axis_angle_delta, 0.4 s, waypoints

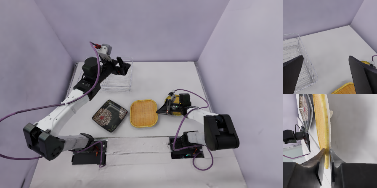R 207 -144 69, 30 84 -46, 7 -50 -86, 10. L 381 82 362, 83 -56 -5, -53 -81 26, 88. Camera -123 1 852, 52 -3 -85, -3 -100 2

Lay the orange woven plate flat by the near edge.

right position: -2.2 -0.2 -3.1; rotation: -0.66 0.75 0.05 6.9; gripper: 0.0
left position: 0.0 0.0 0.0
